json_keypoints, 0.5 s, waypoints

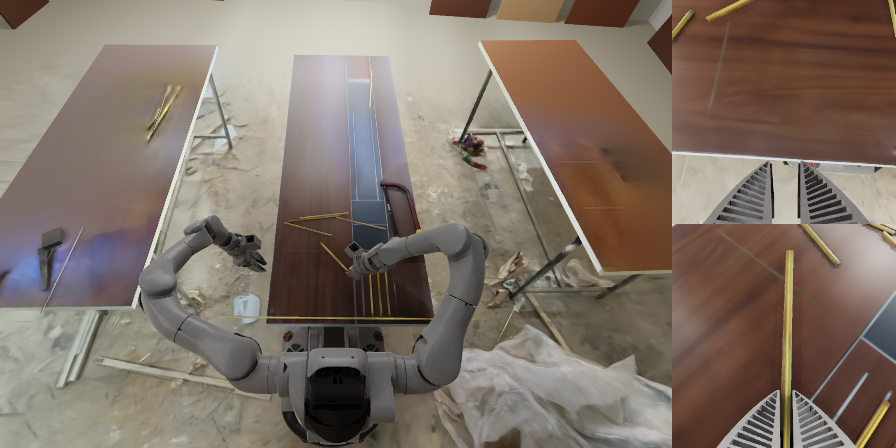R 501 -64 51, 30 26 -92, 66 -75 1, 8. L 508 299 77, 3 -42 -91, -100 -8 1, 25. Camera -179 18 1380, 57 -1 -82, 0 -100 2
{"right": {"points": [465.1, -95.2, 160.7, 492.0, -53.8, 50.4, 510.7, -75.0, 50.6]}, "left": {"points": [504.9, 350.0, 185.5, 485.7, 297.6, 77.0, 530.7, 301.2, 76.7]}}

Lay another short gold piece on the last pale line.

{"right": {"points": [377.9, -113.6, 159.6, 421.5, -89.8, 49.9, 427.1, -109.0, 49.8]}, "left": {"points": [504.8, 350.0, 185.6, 485.1, 297.6, 77.0, 531.3, 301.3, 76.7]}}
